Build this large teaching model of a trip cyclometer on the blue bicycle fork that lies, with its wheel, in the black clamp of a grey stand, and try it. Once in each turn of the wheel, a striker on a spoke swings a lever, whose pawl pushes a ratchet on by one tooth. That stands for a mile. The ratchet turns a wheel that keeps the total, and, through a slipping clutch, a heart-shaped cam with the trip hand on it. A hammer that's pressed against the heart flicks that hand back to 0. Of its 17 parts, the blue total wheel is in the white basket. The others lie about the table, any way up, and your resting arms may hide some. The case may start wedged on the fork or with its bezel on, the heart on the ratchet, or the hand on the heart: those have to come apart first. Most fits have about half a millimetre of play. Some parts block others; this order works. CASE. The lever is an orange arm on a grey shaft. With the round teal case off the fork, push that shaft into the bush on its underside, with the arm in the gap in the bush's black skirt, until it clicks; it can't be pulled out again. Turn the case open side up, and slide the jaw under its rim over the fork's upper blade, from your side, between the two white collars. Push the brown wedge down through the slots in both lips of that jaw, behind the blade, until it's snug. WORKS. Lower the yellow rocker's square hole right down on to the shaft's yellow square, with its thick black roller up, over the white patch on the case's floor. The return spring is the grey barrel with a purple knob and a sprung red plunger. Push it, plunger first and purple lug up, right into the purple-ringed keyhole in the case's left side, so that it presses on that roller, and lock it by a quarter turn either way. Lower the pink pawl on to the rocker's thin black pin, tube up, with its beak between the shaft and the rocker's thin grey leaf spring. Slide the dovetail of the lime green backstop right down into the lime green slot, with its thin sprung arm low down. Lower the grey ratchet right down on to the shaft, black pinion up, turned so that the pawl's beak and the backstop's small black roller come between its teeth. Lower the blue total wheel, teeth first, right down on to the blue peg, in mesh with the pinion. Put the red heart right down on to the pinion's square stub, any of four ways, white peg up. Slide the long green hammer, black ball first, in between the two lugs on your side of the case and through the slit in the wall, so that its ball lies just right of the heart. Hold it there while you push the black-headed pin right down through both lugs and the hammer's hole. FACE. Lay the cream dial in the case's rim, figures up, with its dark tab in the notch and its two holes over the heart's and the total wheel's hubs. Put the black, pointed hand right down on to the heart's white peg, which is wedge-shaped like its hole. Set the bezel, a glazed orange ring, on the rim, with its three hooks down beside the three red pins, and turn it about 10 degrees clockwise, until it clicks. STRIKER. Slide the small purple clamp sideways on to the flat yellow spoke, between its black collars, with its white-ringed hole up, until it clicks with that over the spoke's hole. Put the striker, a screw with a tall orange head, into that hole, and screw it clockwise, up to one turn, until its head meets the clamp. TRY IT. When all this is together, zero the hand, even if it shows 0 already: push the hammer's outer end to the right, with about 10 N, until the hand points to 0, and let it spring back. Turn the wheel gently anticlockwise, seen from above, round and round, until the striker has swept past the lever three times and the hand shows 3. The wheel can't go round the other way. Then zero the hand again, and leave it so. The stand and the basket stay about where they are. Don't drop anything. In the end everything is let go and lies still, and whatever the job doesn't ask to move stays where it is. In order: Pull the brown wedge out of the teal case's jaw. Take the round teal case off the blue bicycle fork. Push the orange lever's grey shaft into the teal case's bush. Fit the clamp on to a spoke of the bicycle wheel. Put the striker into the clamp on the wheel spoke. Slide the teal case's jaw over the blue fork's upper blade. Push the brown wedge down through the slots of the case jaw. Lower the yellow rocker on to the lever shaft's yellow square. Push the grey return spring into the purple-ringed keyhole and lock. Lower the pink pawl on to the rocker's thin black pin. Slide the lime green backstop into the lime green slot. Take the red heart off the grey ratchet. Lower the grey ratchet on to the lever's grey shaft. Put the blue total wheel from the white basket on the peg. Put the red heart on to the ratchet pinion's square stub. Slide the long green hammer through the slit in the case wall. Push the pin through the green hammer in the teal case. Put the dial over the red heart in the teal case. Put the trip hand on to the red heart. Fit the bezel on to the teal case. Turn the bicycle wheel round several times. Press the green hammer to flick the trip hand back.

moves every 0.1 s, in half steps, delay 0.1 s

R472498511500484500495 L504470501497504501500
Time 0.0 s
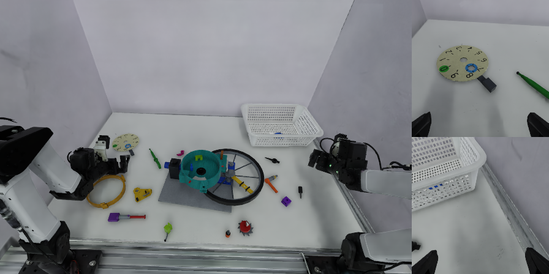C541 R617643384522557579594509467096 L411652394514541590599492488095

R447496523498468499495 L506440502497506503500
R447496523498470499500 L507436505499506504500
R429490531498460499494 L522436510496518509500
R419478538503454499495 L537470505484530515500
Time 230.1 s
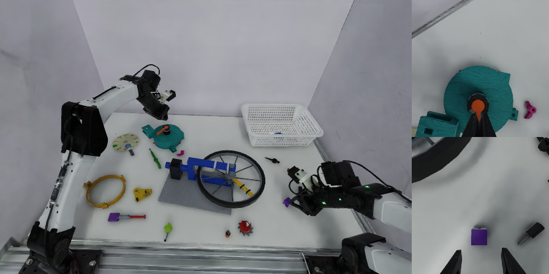C541 R580655345468583546581499558043 L457635437530587539579500439000

R497508501
R497504501
hold
hold
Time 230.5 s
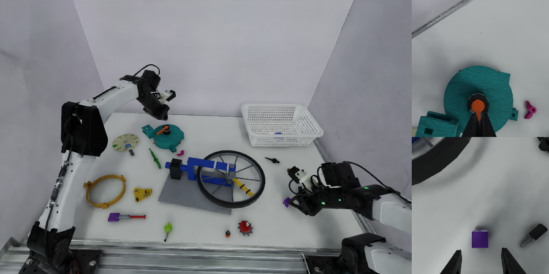C541 R580656346466582547582501557043 L457635437530587539579500439000

hold
hold
hold
R501514498
R498524499
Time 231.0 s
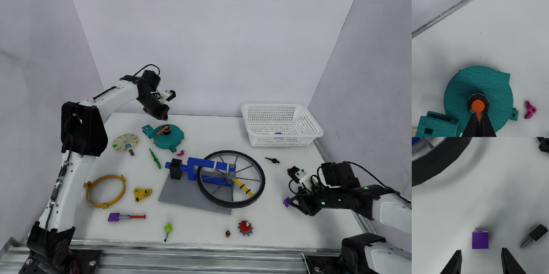C541 R579656346466582547582501557043 L457635437530587539579500439000

R497534501
R496530505
R496518509
R495508513508500501500
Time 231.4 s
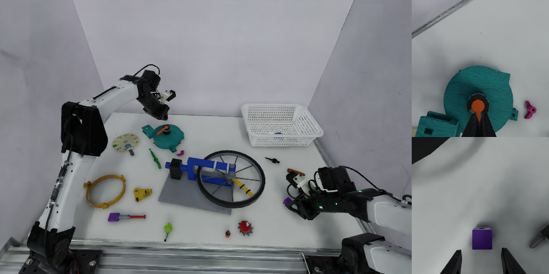C541 R580662344467583544582503557043 L457635437530587539579500439000

R495502513508500501500
R495504513506500500500
R496506509
R496508509
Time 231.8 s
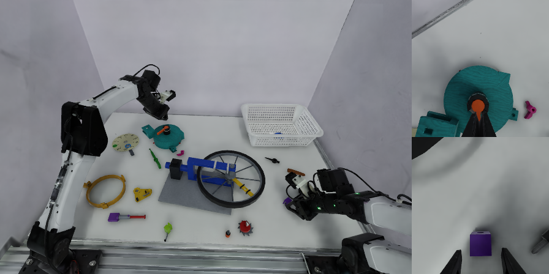C541 R579663346466582546582502557043 L457635437530587539579500439000

R495508507
R495506507
R495506507
R497504507
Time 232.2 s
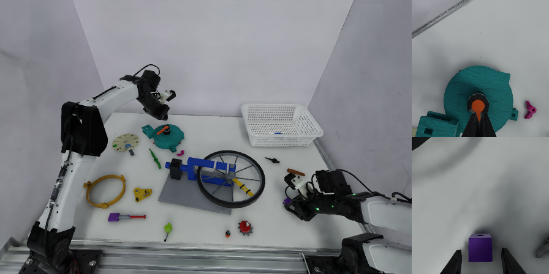C541 R579665346466582546582502557043 L457635437530587539579500439000

R498502506
R498498506
R499496504
R499498504
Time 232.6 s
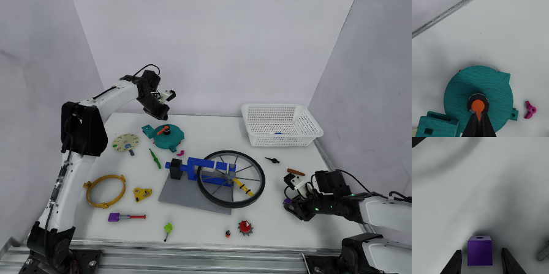C541 R579666346466582546582502557043 L457635437530587539579500439000

R499498504
R499498504
hold
hold
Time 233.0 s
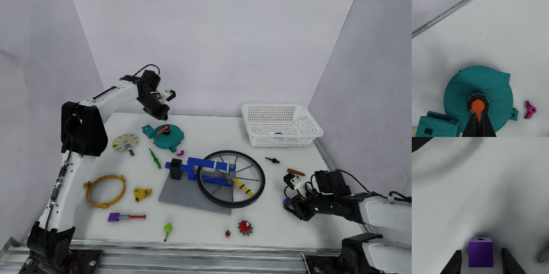C541 R579666347466581547582502557043 L457635437530587539579500439000

hold
R502500501501502498460
R500498500501500498460
R500498500500500500473
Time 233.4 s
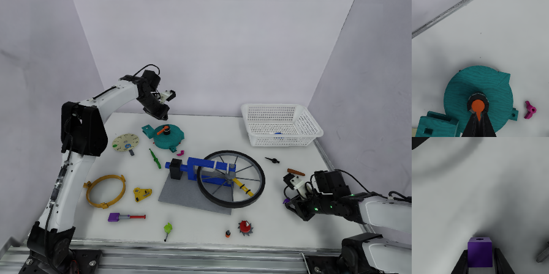C541 R579666347467582547582501557024 L457635437530587539579500439000

R500498500500500500480
R500498500500500500480
R500498500500500500480
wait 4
R502480501493506502490
R504464501486514503490
R505462504476524508490
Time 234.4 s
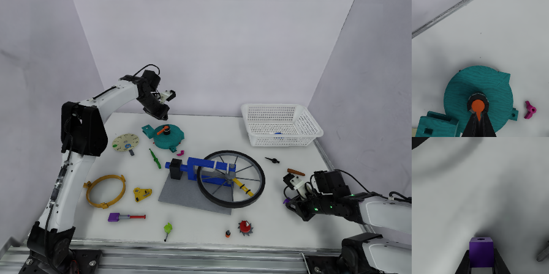C541 R579665346467582546582501557021 L457635437530587539579500439000

R507470505470532510490
R510492495460536510490
R513506488453538512490
R514506490453542512490
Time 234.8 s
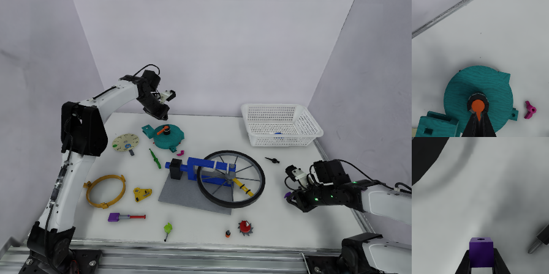C541 R579660348469586541588511545021 L457635437530587539579500439000

R511500493456542513490
R507500492458542514490
R505498493456542513490
R507500494456544513490
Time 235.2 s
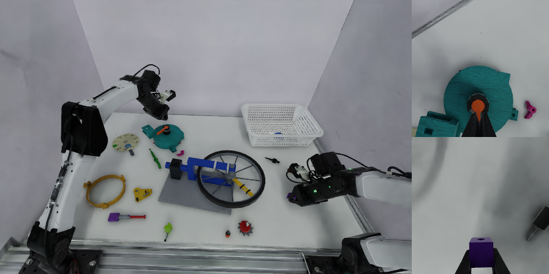C541 R581660349472592529595522521021 L457635437530587539579500439000

R505498493457544512490
R505498491457546512490
R506498489456546509490
R506498489456546509490
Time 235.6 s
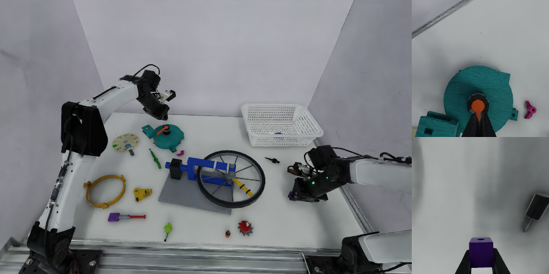C541 R581659350474594519596527500021 L457635437530587539579500439000

R506498489456546509490
R507498488457546507490
R507498488455546506490
R507498488456546505490
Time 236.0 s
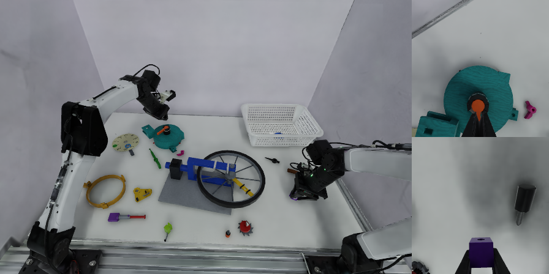C541 R582659351474596509593527476021 L457635437530587539579500439000

R506496485454546504490
R506496485454548504490
R506496483454548502490
R506496483454548502490
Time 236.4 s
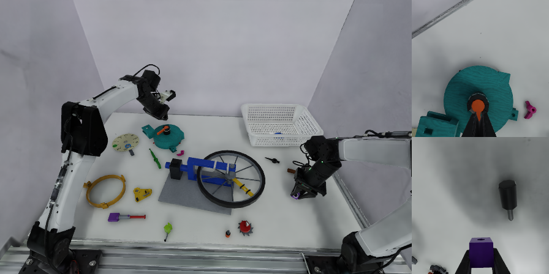C541 R583658353474597498585522453021 L457635437530587539579500439000

R507496481453548499490
R507500481451548499490
R507504481451548499490
R504510478461536500490
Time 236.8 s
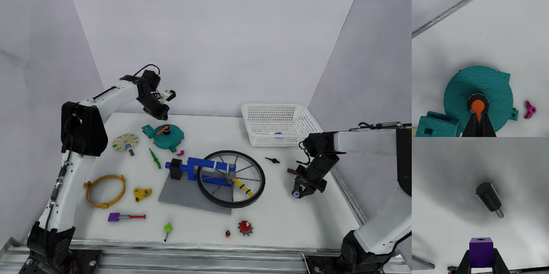C541 R584659354474596488573511433021 L457635437530587539579500439000

R502512477471524502490
R498508478480512503490
R499510480484508503490
R499514480486506503490
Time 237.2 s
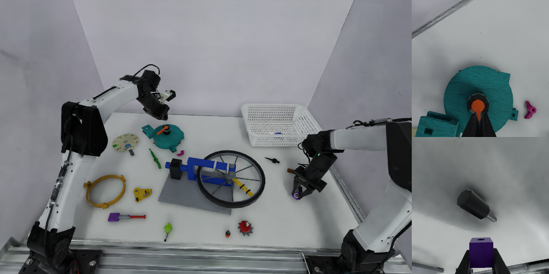C541 R585661354473595482566504425021 L457635437530587539579500439000

R500516483488504504490
R500514483488504504490
R500512483490504503490
R501510481490504503490
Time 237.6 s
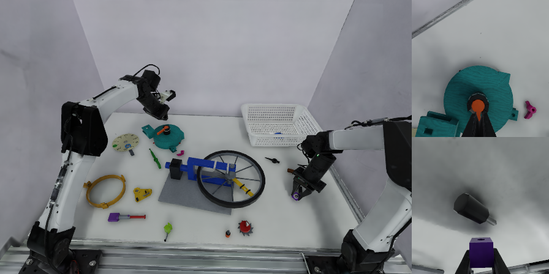C541 R585662354473594481565503424021 L457635437530587539579500439000

R499508480490504503490
R500508478489502502490
R500506478488502504490
R500506478489502502490
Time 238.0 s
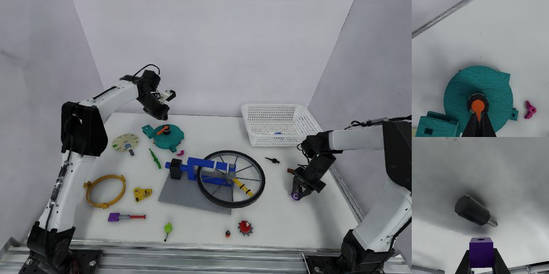C541 R585662354473594481565504424022 L457635437530587539579500439000

R501504481490502503490
R500502483491500501490
R500500489
R499500491
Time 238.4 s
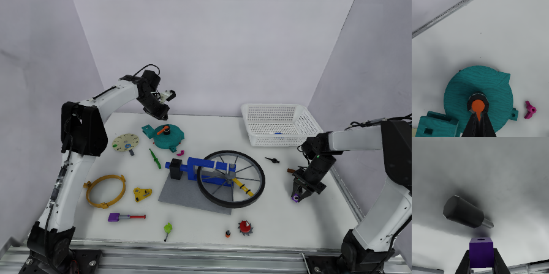C541 R585663352471593479564502423022 L457635437530587539579500439000

R500500494
hold
hold
hold
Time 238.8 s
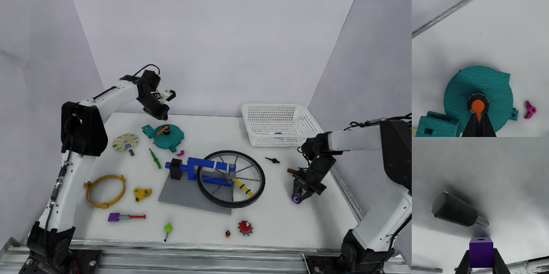C541 R585663351471593476564500423022 L457635437530587539579500439000

R500500504
R500500504
R500500504
R500500504
R500500504
R500500504
R500500504503500499518
R500500504503500499518
R500500504503500499517
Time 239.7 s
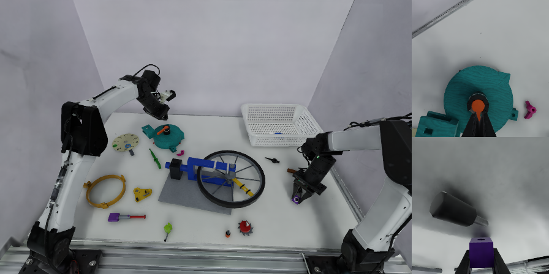C541 R585663351471593476564500423029 L457635437530587539579500439000

R500498504
R500498504
R500498504
R500498504
R500482504508500495500
R500464504514500486500
R502456505524500475500
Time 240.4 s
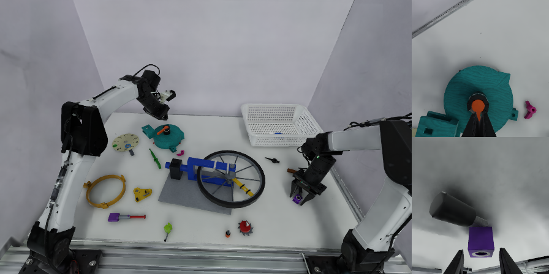C541 R585662351472593477564500423038 L457635437530587539579500439000

R503452503532500465500
R508458497533502459500
R513470494532506454500
R515484499527466468500
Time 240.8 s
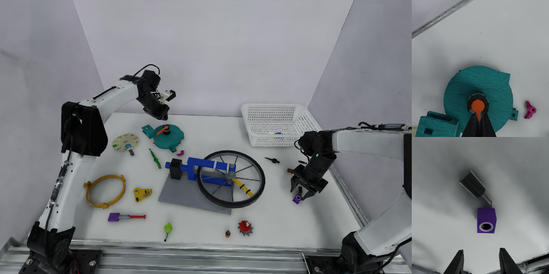C541 R584655352486599491566502425038 L457635437530587539579500439000

R516494504520424480500
R517500506512386490500
R513504505508362495500
R507502503508348497500
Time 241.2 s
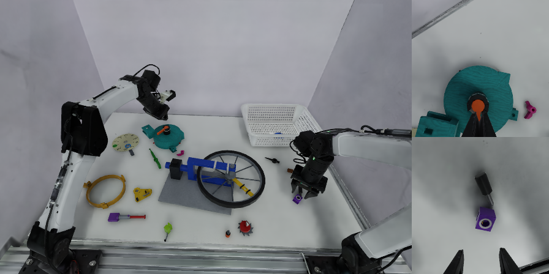C541 R585654351497600497586501450038 L457635437530587539579500439000

R506502502507342498500
R506502502507338498500
R506502502505336498500
R504502501504334500500
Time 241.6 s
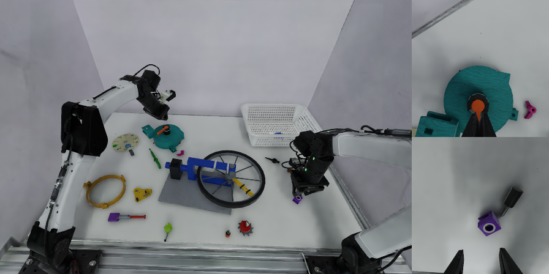C541 R585654350498600497598502518038 L457635437530587539579500439000

R503502503504334500500
R501502503504334500500
R501502503504334500500
R501502503504334500500
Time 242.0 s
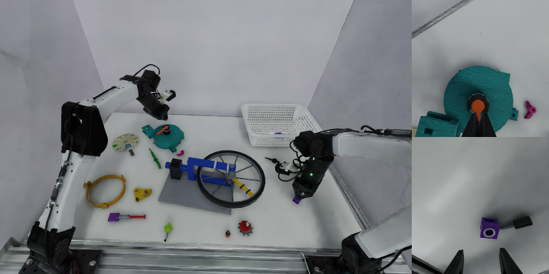C541 R587654349500600498560502580038 L457635437530587539579500439000

R501502503504336501500
R499502502504336501500
R499502502504334501500
R497502501504362501500
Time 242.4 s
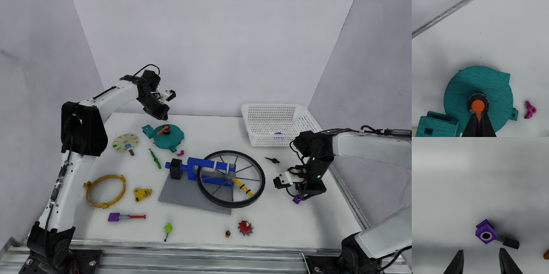C541 R589654349501600498491502600038 L457635437530587539579500439000

R499502502504392501500
R500502500504432501500
R500502500504458501500
R499502497502476501500
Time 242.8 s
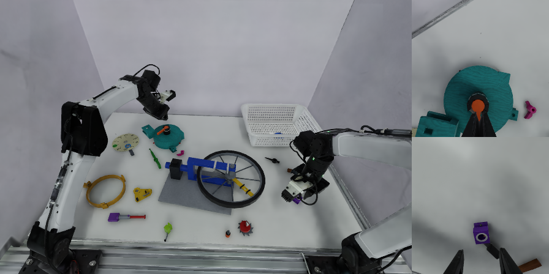C541 R589654350501600499445501584038 L457635437530587539579500439000

R499502497502486501500
R499502497502492501500
hold
hold
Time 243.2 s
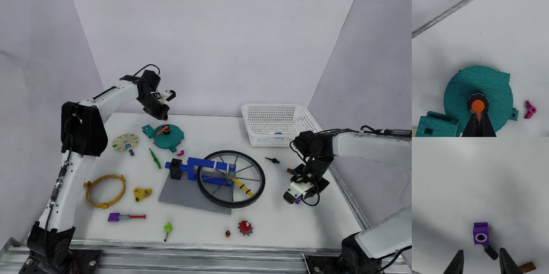C541 R590654350501600499440501580038 L457635437530587539579500439000

hold
hold
hold
hold
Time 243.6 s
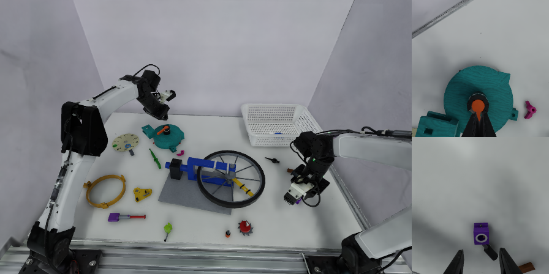C541 R590654350500600500439500579038 L457635437530587539579500439000

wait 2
R507506505
R512510509500498500500
R517516513500496500506
R520520514498496499506
R517522511
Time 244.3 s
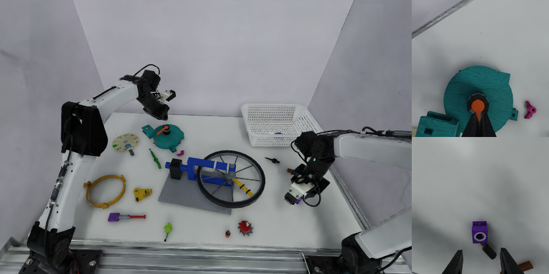C541 R590655351500600502438499578042 L457635437530587539579500439000

R511524506
R506522502
R504522501
R504522501
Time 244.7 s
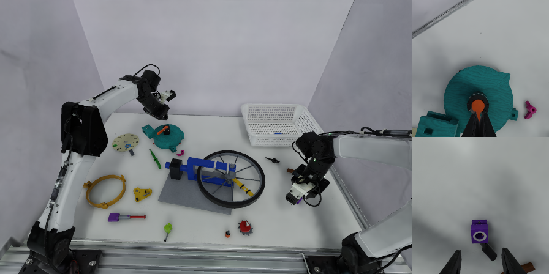C541 R592656352500600502437499577044 L457635437530587539579500439000

R504524500
R504522500
R504522500
R504522500
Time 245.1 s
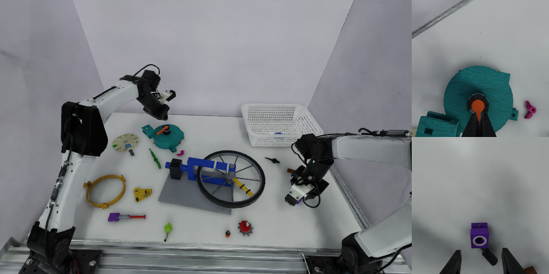C541 R592658352500600502436499577044 L457635437530587539579500439000

R504524500
R504524500
R504522500
R504522500
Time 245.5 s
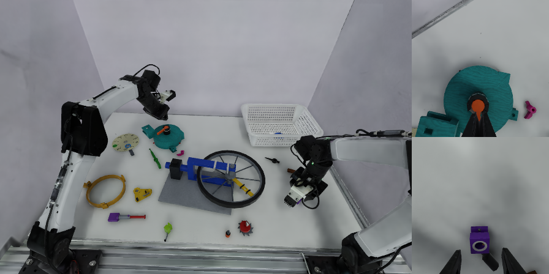C541 R592660352500600502436499577044 L457635437530587539579500439000

R504522500
R504524500
R504524500
R504520500
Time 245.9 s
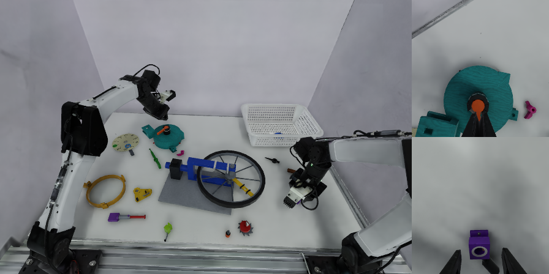C541 R592662352500600502436499577044 L457635437530587539579500439000

R504514500
R504510500
R505510498
R503508497
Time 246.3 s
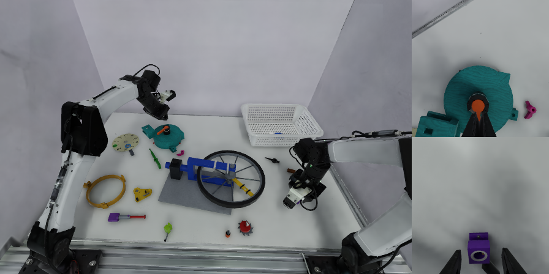C541 R592663352500600501436499577044 L457635437530587539579500439000

R503506499
hold
hold
hold
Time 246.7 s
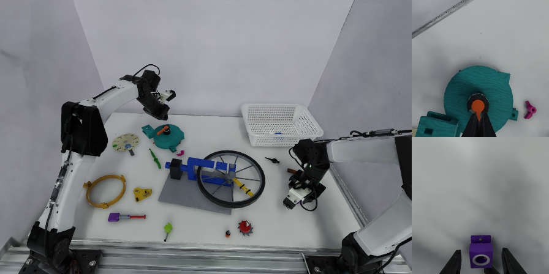C541 R592664352500600500437500577044 L457635437530587539579500439000

R500500500500500500460
R500500500500500500460
R500500500500500500472
R500500500500500500480
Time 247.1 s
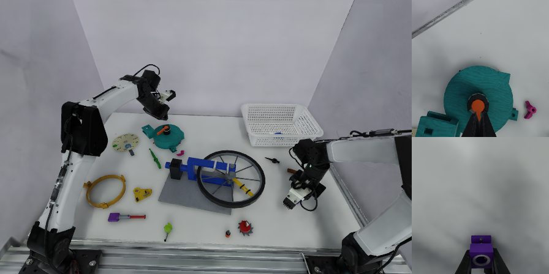C541 R592664352500600500437500578021 L457635437530587539579500439000

R500500500500500500480
R500498500500500500480
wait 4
R496490482500508500490
R491484467500516500490
R488478457500520500490
R487474455500522500490
R488476459500520500490
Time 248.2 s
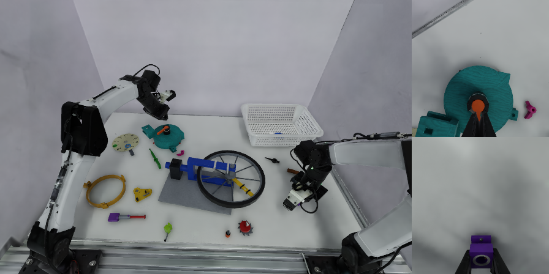C541 R592663349500600501441499581021 L457635437530587539579500439000

R491484467497516501490
R496498471496512500490
R496506477496510499490
R496512477496508499490
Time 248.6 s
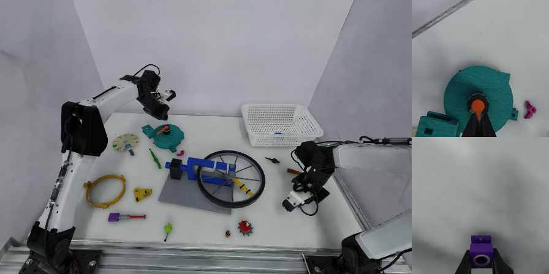C541 R591661346500600501446499584021 L457635437530587539579500439000

R494514483500508500490
R492514488502506501490
R491510495504506501490
R491504501504504501490
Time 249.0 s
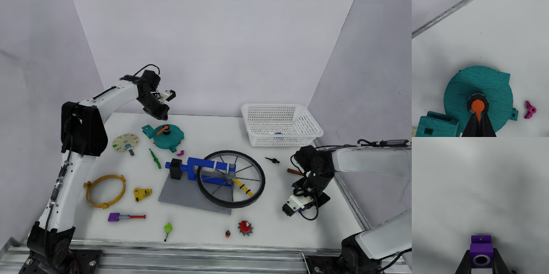C541 R591664343501600498449502586021 L457635437530587539579500439000

R492500503504504501490
R492500503
R493500502
R494500500
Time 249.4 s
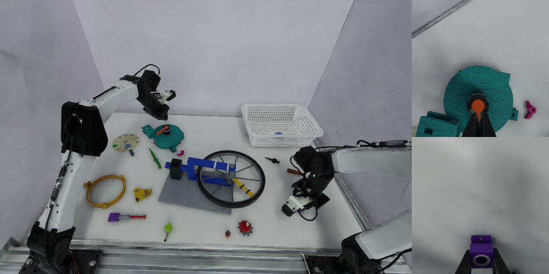C541 R591664343501600499449501586022 L457635437530587539579500439000

R494500500
R496500499
hold
hold
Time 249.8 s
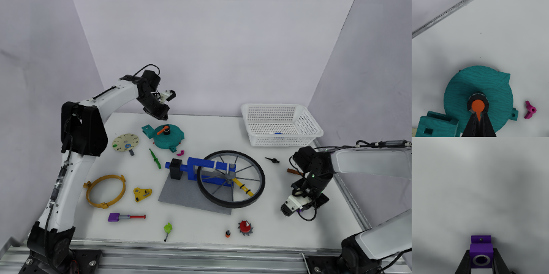C541 R590664343501600500450501587022 L457635437530587539579500439000

hold
hold
R498500499502498501514
R498500499500498500514
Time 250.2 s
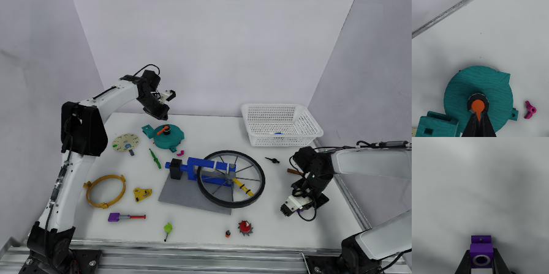C541 R590664343501600500450500587022 L457635437530587539579500439000

R498500499500498500513
R499496502
R500496504
R500496504
R499478504
R499462504
R499444504
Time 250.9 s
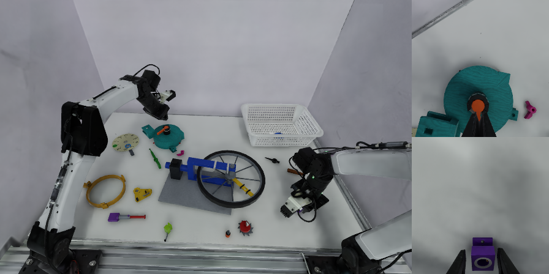C541 R590664342501600500450501586034 L457635437530587539579500439000

R499434504
R501450496
R504470491
R504486489494500500500
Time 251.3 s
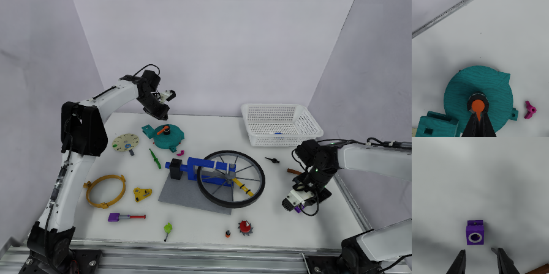C541 R590657344500600503450498586034 L457635437530587539579500439000

R503490493
R501490498
R500490500
R499492502
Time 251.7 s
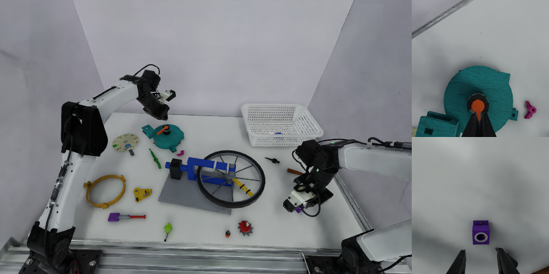C541 R590656343501600500450500586034 L457635437530587539579500439000

R499494502
hold
hold
hold
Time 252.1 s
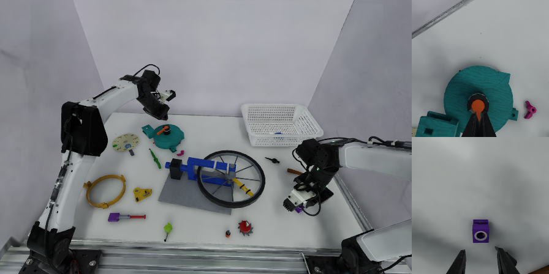C541 R590656343500600500450500586034 L457635437530587539579500439000

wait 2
R499492502500500500506
R501486503500502500506
R501486503
R501492498
